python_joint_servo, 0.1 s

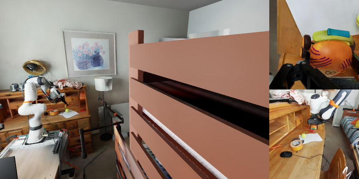R joints 10 18 -27 -124 -37 152 83, 581 -231 181, 14 -47 -87, 93 37 -5, 72. Camera -1668 -699 1016, 92 -27 -28, -28 -96 0
arm.servo_j([0.171, 0.314, -0.478, -2.161, -0.640, 2.649, 1.442])
arm.gripper.move(0.072)

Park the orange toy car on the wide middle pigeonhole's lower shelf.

arm.servo_j([0.142, 0.127, -0.385, -2.307, -0.559, 2.753, 1.085])
arm.gripper.move(0.032)
